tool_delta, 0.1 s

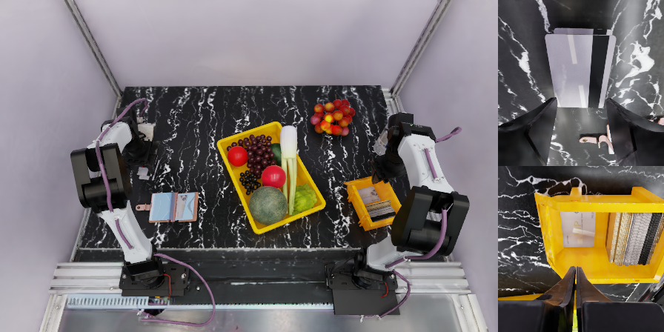R 387 841 436, 24 97 6, 24 0 -97, 0. L -377 925 529, -2 98 18, 99 4 -11, 54. Camera 963, -1 86 50, 100 1 0

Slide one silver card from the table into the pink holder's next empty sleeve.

R500499494501500499500 L498501503499499500498
